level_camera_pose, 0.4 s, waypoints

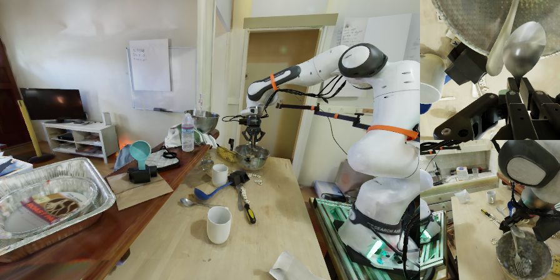R 256 349 877, -2 88 -47, 100 -2 -9, 12. Camera 529, 1 34 94, 100 -4 0
R564587469498588453600498491012

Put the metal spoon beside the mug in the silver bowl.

R570603492494582443599500489000
